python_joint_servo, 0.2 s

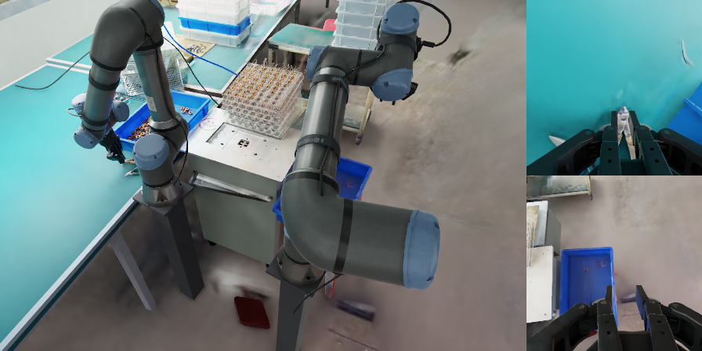R joints -72 -54 -112 -76 82 14, 380 -347 421, 48 0 -88, 1 -100 1, 31. L joints 20 -91 -149 -37 83 -18, 65 598 -17, 15 -8 -99, 79 61 7, 16. Camera -547 -486 962, 61 37 -70, 52 -85 0
right.servo_j([-1.262, -0.949, -1.961, -1.319, 1.428, 0.252])
right.gripper.move(0.031)
left.servo_j([0.342, -1.594, -2.601, -0.644, 1.453, -0.317])
left.gripper.move(0.016)

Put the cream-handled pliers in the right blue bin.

right.gripper.move(0.030)
left.servo_j([0.340, -1.595, -2.600, -0.643, 1.454, -0.320])
left.gripper.move(0.000)
